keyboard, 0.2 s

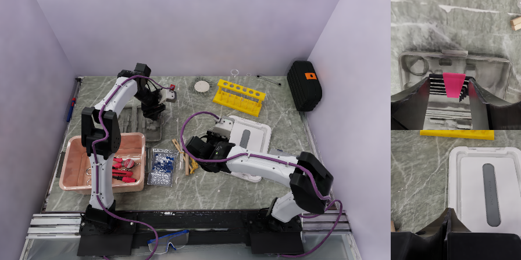R 112 798 451, 31 36 88, 94 -2 -33, 0. L -155 870 615, 48 87 9, 12 4 -99, 50. Camera 965, 2 86 52, 100 -2 0

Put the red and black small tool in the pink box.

L> a9 r19 s8 q3 x42
